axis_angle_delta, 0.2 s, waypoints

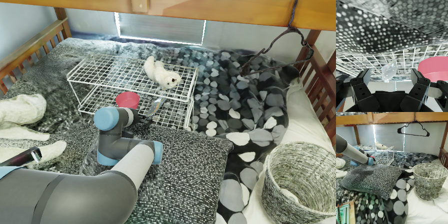R 648 -391 235, 44 -60 -67, 81 59 0, 72. Camera 10 -155 938, 61 -36 -71, -49 -87 1

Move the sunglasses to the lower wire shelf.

position: -0.1 0.0 0.3; rotation: -0.91 -0.39 0.15 0.1; gripper: 7.2
